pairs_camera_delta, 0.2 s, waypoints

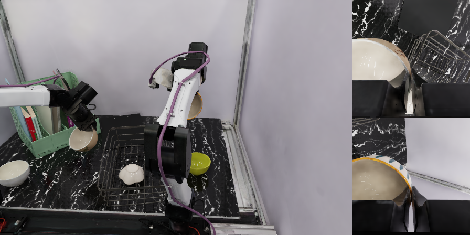R 37 -102 921, -28 7 96, 6 -99 10, 5. L -341 43 1052, -2 29 96, 75 -63 21, 6. Camera 732, 0 -88 -48

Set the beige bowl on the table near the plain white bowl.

R: position x=+0 y=+0 z=+0 grip=-5 | L: position x=-41 y=+31 z=-14 rotation rx=-8.7 ry=-3.7 rz=+8.6 grip=-6
